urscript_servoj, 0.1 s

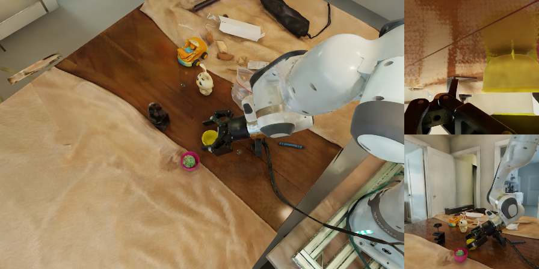R joints 44 29 -30 -141 141 123 -158, 529 204 27, 61 62 -50, -71 70 0, 88. Camera 186 478 896, 36 -28 -89, -65 -76 -2
servoj([0.7671, 0.5098, -0.5249, -2.4615, 2.4681, 2.1496, -2.7496])
rq_move(0)

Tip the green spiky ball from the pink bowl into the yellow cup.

servoj([0.8283, 0.3362, -0.5776, -2.5010, 2.3406, 2.3186, -2.6828])
rq_move(2)
